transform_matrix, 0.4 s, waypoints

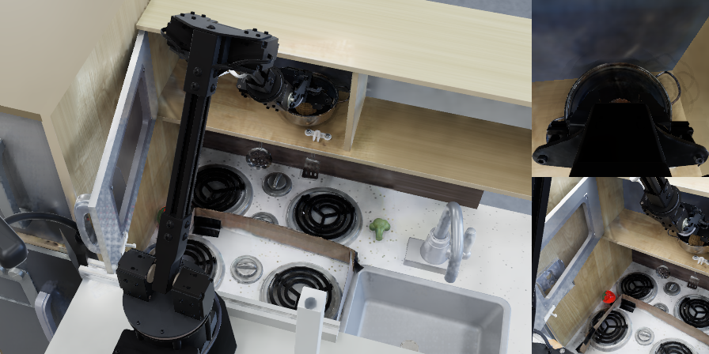R 433 -53 269, 74 -11 -67, -11 -99 4, 33. Camera -365 -214 1084, 60 17 -78, 27 -96 0
matrix: 0.668 -0.111 0.736 0.433 -0.048 -0.993 -0.106 -0.053 0.742 0.035 -0.669 0.269; gripper: 0.033

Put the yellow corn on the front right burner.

matrix: 0.675 -0.120 0.728 0.434 -0.062 -0.992 -0.106 -0.054 0.735 0.026 -0.677 0.267; gripper: 0.016
